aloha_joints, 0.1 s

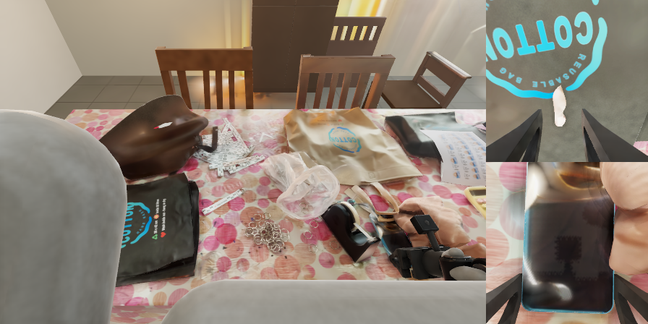R joints 49 58 33 -129 48 46 -6, 335 -380 14, 49 5 -87, 10 -100 0, 77. L joints -32 78 -53 -88 -10 0 -52, 399 464 87, 1 0 -100, -100 -4 -1, 34. Torso joints 697. Base. Camera 64 61 657, 70 0 -71, 1 -100 0
[-0.550, 1.364, -0.917, -1.530, -0.171, -0.007, -0.906, 0.38, 0.853, 1.010, 0.577, -2.246, 0.829, 0.811, -0.101, 0.85, 0.697, 0.000, 0.000, 0.000]

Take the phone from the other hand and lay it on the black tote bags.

[-0.550, 1.364, -0.917, -1.530, -0.171, -0.007, -0.906, 0.40, 0.861, 1.007, 0.592, -2.253, 0.836, 0.819, -0.100, 0.60, 0.697, 0.000, 0.000, 0.000]
